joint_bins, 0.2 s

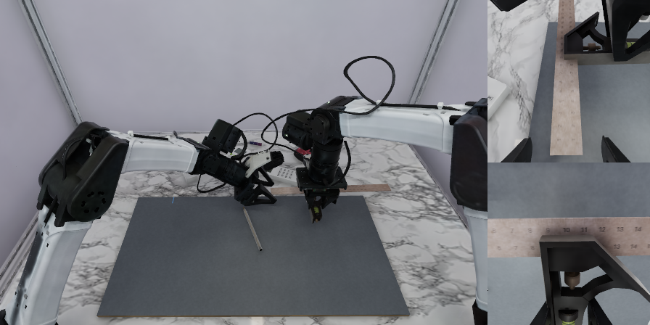R joints 40 119 100 -72 0 40, 304 -145 100, -1 0 -100, -1 -100 0, 29. L joints -40 130 95 -13 39 35, 362 -42 87, -1 -81 -58, -100 0 1, 56. Camera -186 36 656, 76 -2 -65, -3 -100 -1

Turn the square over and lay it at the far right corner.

128 128 128 128 128 128 0 127 129 130 128 128 128 150
